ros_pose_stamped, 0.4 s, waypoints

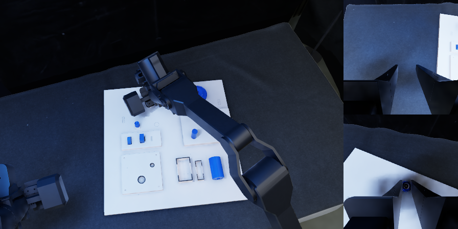R 588 -66 32, 58 12 -80, 20 -98 0, 11. L 362 267 157, 56 0 -83, 0 -100 0, 32. Camera 150 11 771, 42 -14 -90, -30 -95 0
right_pose: {position: {x: 0.5884, y: -0.0664, z: 0.0325}, orientation: {x: -0.944, y: -0.096, z: -0.313, w: 0.032}}
right_gripper: {position: 0.0113}
left_pose: {position: {x: 0.3620, y: 0.2671, z: 0.1571}, orientation: {x: 0.956, y: -0.001, z: 0.295, w: 0.000}}
left_gripper: {position: 0.0318}

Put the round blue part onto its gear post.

right_pose: {position: {x: 0.5882, y: -0.0665, z: 0.0325}, orientation: {x: -0.946, y: -0.094, z: -0.310, w: 0.032}}
right_gripper: {position: 0.0082}
left_pose: {position: {x: 0.3617, y: 0.2668, z: 0.1565}, orientation: {x: 0.956, y: 0.001, z: 0.294, w: -0.001}}
left_gripper: {position: 0.0317}
